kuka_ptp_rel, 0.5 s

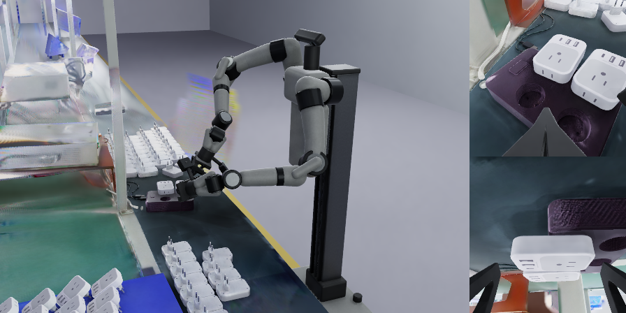R joints -72 23 -95 -96 -50 14 -61, 463 -18 87, 49 -13 -86, 27 96 0, 89. L joints -7 28 -11 -97 8 13 -59, 540 75 84, 33 -85 -40, -93 -37 0, 0. Camera 921 1695 819, -32 -88 -34, -94 35 0

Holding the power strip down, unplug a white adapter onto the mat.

R: PTP_REL {A1 1.20, A2 -0.71, A3 -0.41, A4 1.23, A5 -0.72, A6 0.41, A7 0.53}
R: GRIP(89.7)
